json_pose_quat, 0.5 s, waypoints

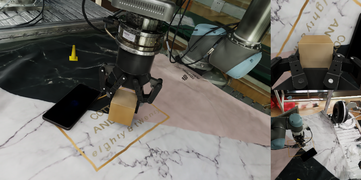R 482 45 56, 0 0 -100, 55 -84 -1, 60. Camera 757 252 370, -66 -45 -60, -68 70 22
{"arm": {"position": [0.482, 0.045, 0.056], "rotation": [0.003, -0.959, -0.284, 0.001], "gripper": 0.060}}

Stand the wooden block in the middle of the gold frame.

{"arm": {"position": [0.482, 0.045, 0.040], "gripper": 0.019}}
